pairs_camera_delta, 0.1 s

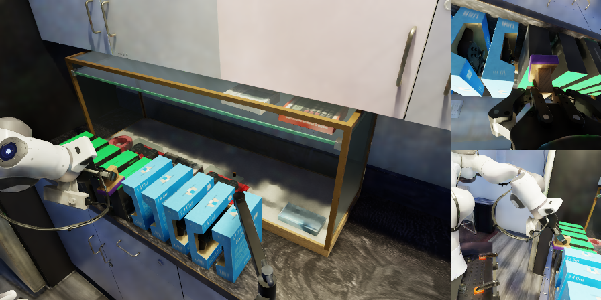R -359 81 1009, 29 23 93, -93 -15 32, 23. Camera 793, -6 -83 -56

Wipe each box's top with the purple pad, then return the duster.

position x=+0 y=-9 z=+5 rotation rx=+0.7 ry=-0.3 rz=-0.3 grip=-23
